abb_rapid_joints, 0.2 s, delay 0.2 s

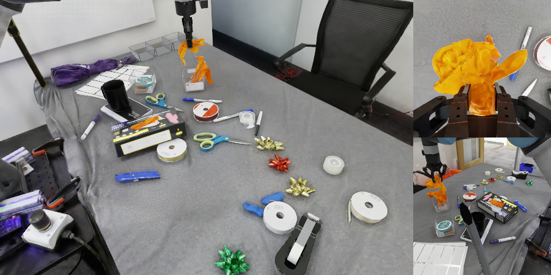R joints -179 -47 57 -100 -90 30, 777 145 212, 1 0 -100, -49 -87 0, 28. Camera 269 -722 614, 40 62 -68, 81 -58 -5
MoveAbsJ [-179.2,-46.7,56.6,-100.2,-90.1,30.1], vmax, fine, tool0;
g_MoveTo 27.9;

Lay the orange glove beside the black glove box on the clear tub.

MoveAbsJ [-179.7,-46.1,59.9,-104.0,-90.1,29.7], vmax, fine, tool0;
g_MoveTo 17.7;
